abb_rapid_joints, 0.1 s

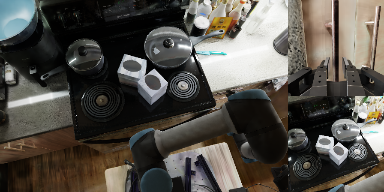R joints -277 -28 101 -167 -34 5, 268 -629 -128, 82 -13 -56, -56 9 -83, 23. Camera 63 24 1038, 32 -14 -94, -39 -92 0
MoveAbsJ [-276.6,-27.8,101.5,-167.3,-34.4,4.6], vmax, fine, tool0;
g_MoveTo 22.7;

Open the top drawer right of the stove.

MoveAbsJ [-276.6,-25.1,99.9,-168.9,-30.9,5.0], vmax, fine, tool0;
